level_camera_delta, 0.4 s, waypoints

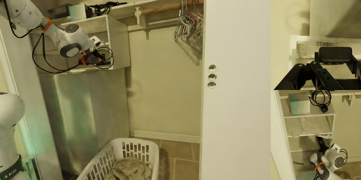R -258 -3 996, 13 52 85, -99 0 15, 50. Camera 859, -2 22 98, 100 8 0

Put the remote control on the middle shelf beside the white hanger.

R492489466501501500459
